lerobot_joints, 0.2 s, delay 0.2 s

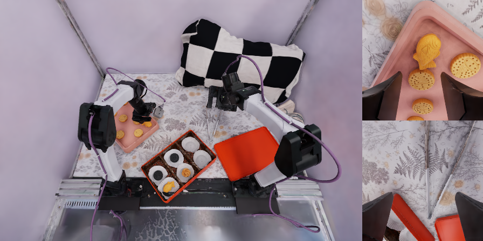R joints 21 91 73 -36 0 26, 364 -148 164, 56 21 -80, 0 -97 -25, 89. L joints -10 110 83 -62 16 92, 354 231 74, -3 -26 -97, -98 21 -2, 52. Camera -122 12 857, 51 2 -86, 1 -100 -2
{"right_j1.pos": 21.0, "right_j2.pos": 91.2, "right_j3.pos": 73.1, "right_j4.pos": -35.5, "right_j5.pos": 0.2, "right_j6.pos": 25.5, "right_grip.pos": 100, "left_j1.pos": -10.4, "left_j2.pos": 110.3, "left_j3.pos": 82.8, "left_j4.pos": -61.9, "left_j5.pos": 16.2, "left_j6.pos": 91.6, "left_grip.pos": 59}

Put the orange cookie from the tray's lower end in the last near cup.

{"right_j1.pos": 21.0, "right_j2.pos": 91.2, "right_j3.pos": 73.1, "right_j4.pos": -35.5, "right_j5.pos": 0.2, "right_j6.pos": 25.5, "right_grip.pos": 100, "left_j1.pos": -11.4, "left_j2.pos": 112.6, "left_j3.pos": 77.5, "left_j4.pos": -55.2, "left_j5.pos": 15.8, "left_j6.pos": 91.3, "left_grip.pos": 60}
